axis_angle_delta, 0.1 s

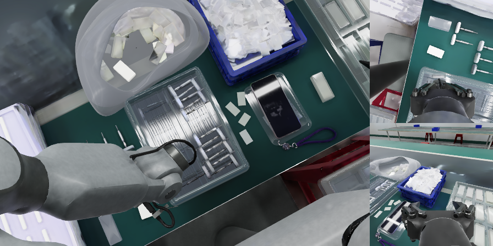R 300 -449 216, 75 34 -57, 41 -91 0, 89. L 262 111 100, 0 0 -100, 97 25 1, 5. Camera 170 102 1144, 18 -9 -98, -46 -89 0

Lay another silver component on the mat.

left position: 0.8 1.8 1.0; rotation: 0.01 -0.01 1.00 9.0; gripper: 0.0
